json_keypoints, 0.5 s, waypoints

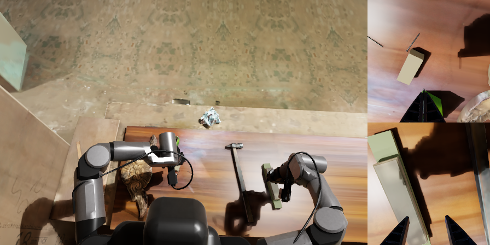R 318 -457 139, -7 12 -99, 8 99 12, 42. L 381 17 128, 7 -4 -100, -19 98 -5, 1. Camera 53 -37 1326, 41 1 -91, 6 -100 2
{"right": {"points": [326.5, -471.6, 257.5, 315.6, -487.4, 135.1, 320.6, -426.3, 142.3]}, "left": {"points": [372.8, 20.9, 247.5, 379.4, 27.0, 127.4, 383.4, 6.1, 128.5]}}

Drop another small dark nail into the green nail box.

{"right": {"points": [318.3, -437.8, 280.6, 300.6, -403.9, 164.3, 331.4, -370.0, 179.6]}, "left": {"points": [455.4, 39.6, 237.3, 484.9, 37.3, 120.6, 487.8, 17.7, 123.5]}}
